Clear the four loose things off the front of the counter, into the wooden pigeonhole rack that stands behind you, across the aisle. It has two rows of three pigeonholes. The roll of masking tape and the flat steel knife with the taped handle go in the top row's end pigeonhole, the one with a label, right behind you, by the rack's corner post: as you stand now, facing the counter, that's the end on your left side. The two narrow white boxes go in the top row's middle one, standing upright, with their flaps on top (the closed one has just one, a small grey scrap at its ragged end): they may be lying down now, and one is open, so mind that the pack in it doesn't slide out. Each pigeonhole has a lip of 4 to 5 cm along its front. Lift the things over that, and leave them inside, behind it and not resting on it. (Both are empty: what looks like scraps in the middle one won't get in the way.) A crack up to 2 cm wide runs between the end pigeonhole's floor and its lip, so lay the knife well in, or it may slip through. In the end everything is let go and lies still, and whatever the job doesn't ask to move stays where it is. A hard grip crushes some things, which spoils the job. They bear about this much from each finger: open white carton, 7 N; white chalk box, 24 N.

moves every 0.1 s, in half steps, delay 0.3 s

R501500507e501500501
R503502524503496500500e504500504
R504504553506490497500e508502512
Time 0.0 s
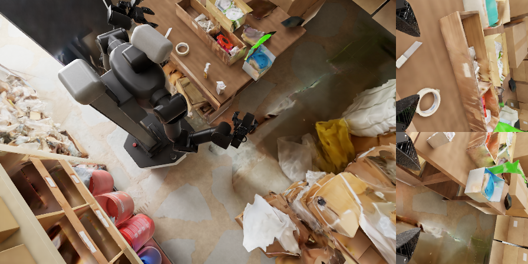C577 R578805349537560571589499454092e478798310 L434807516577559524531499405093e369795425

R502506581509486498500e512502519
R500506608510484499500e517502525
R494504631513480499500e521502530
R487500654514476498500e524502533
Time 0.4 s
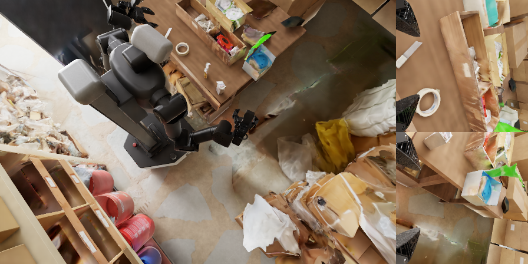C577 R578806356535557574591499458092e479798311 L434807516577559524531499405093e369795425

R475498670516472497500e525502537
R460494686517470498500e526500541
R444492695517470501500e527498545
R425488701516468499500e527496548
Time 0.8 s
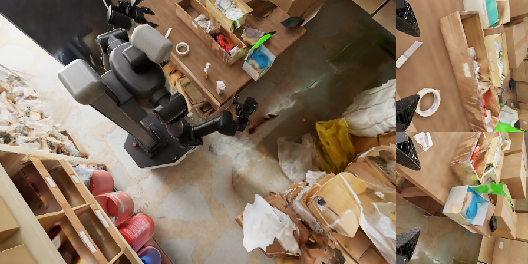C577 R577806383524550583596501472092e483798317 L434807516577559524531499405093e369795425

R406486701516468499500e527494548
R385486699514468501500e526492550
R367488691513468502500e526490550
R352492677511468501500e524490548
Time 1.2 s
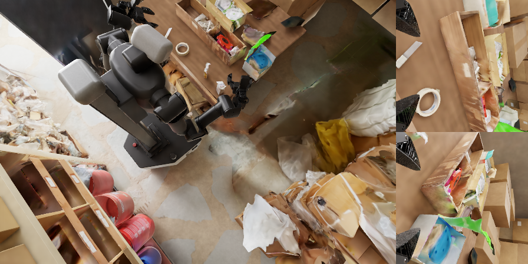C577 R565804423506539592600502492092e489798326 L434807516577559524531499405093e369795425

R341500658507470502500e521488548
R332510639503470503500e521486548
R327520619500472500500e522484545
R332534597496476498500e519484542
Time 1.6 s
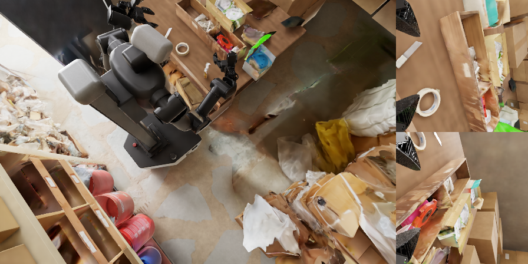C577 R543802457489531594599503511092e493796334 L434807516577559524531499405093e369795425

R337546576493478498500e516484539
R348556558492480497500e516484536
R360566539490482495500e517484534
R380574521488486492500e515484529
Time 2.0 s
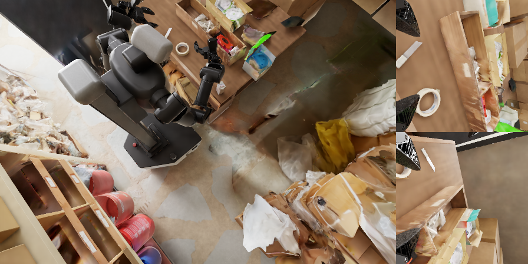C577 R505807484470531590595504530092e498793344 L434807516577559524531499405093e369795425

R398578508486490491500e513484526
R415578498486490491500e511486522
R433576490488492492500e510488520
R450570489489496491500e509488516
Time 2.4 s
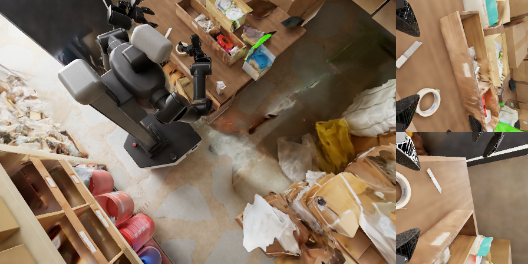C577 R481819491463537585592504538092e500790350 L434807516577559524531499405093e369795425

R463562485489496491500e508490515
R475550487492496491500e506492513
R485536492495498494500e505494509
R490522495e503496506
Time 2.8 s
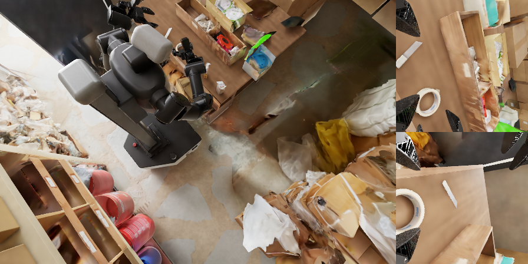C577 R466836489462547580591502542092e502788354 L434807516577559524531499405093e369795425

R496508498e501498501
hold
hold
hold
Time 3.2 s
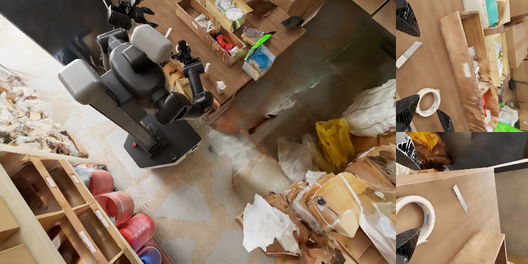C577 R463842488463551577590501543092e503787355 L434807516577559524531499405093e369795425

hold
R498510504500500500460
R497522508500500500460
R497522505499500499460
R496524504499500499467
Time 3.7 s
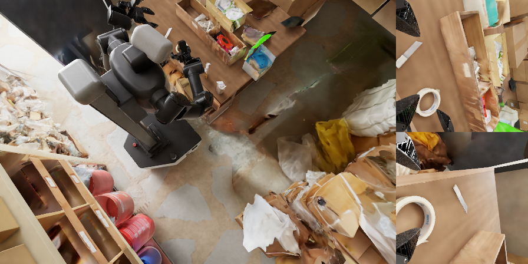C577 R463842488463551577590500543092e503787356 L434807516577559524531499405093e369795425

R493526507500500500482
R494526503499500501490e499492514
R494526503e502490517
R500528508
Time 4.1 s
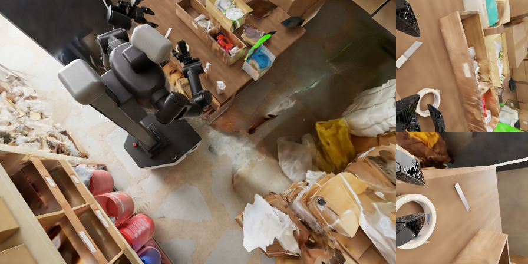C577 R463846490463551578590500543043e501787358 L434807516577559524531499405093e369795425

R497524505
R497512500499498499462
R499504499499498499462
R499502499500500500474
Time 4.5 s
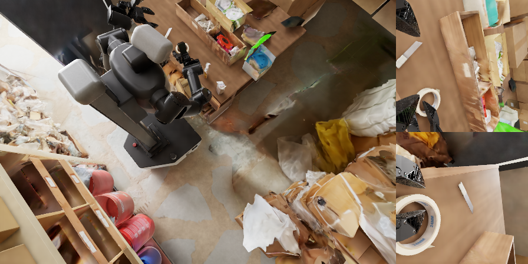C577 R462851491463551578591501542037e500786361 L434807516577559524531499405093e369795425

R499506496500500500485
R499506496500500500485
R499506496497500500485
R499502496
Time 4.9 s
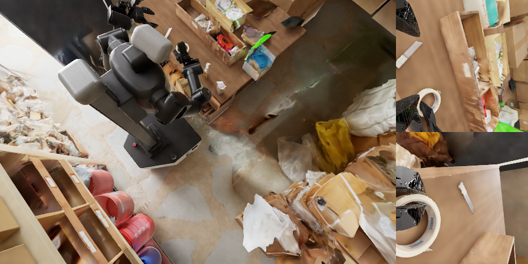C577 R462851492463551578590500543016e500785362 L434807516577559524531499405093e369795425

R500500497
R497482497
R496466496
R490442495
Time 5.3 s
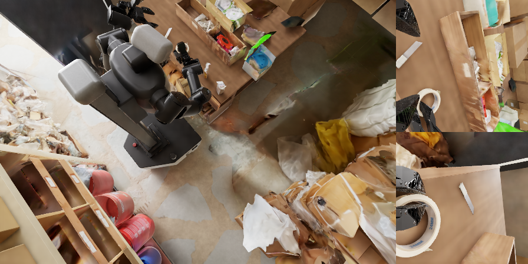C577 R462851491463551577590500543015e500785361 L434807516577559524531499405093e369795425

R486428496e538486488
R481416493e539482489
R478416487
R483442493
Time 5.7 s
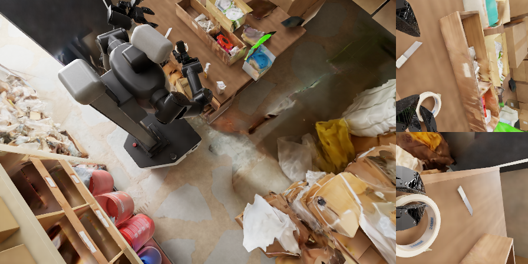C577 R460848489463553576590501543015e502785359 L434807516577559524531499405093e369795425

R496470504
R504492504
R503490506
R503490506
